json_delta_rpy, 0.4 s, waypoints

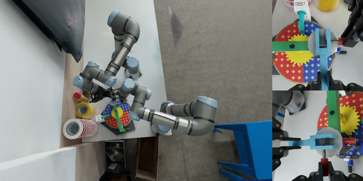R 295 -81 300, -43 32 -84, 86 -12 -49, 13. L 232 -26 301, 27 -3 -96, -13 -99 -1, 13. Camera 219 244 1429, -11 -24 -96, -91 42 0

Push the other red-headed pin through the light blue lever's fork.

{"right": {"position": {"x": 1.2, "y": 8.1, "z": 1.0}, "rotation": {"roll": 0.1, "pitch": 0.0, "yaw": 0.0}, "grip": 0.01}, "left": {"position": {"x": 0.0, "y": 0.1, "z": 0.3}, "rotation": {"roll": -0.5, "pitch": 0.1, "yaw": -0.4}, "grip": 0.00}}
